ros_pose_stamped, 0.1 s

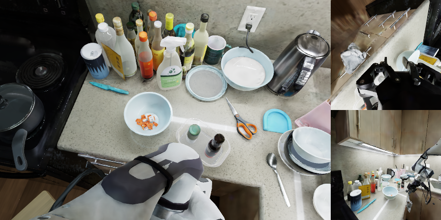R 476 31 84, 21 61 -77, 3 78 63, 48. Camera 364 -84 805, 35 29 -89, 65 -76 1
pose: {position: {x: 0.4756, y: 0.0309, z: 0.0845}, orientation: {x: 0.049, y: 0.938, z: 0.328, w: 0.096}}
gripper: {position: 0.0481}

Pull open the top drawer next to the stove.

pose: {position: {x: 0.4490, y: 0.0267, z: 0.0326}, orientation: {x: 0.057, y: 0.899, z: 0.425, w: 0.086}}
gripper: {position: 0.0445}
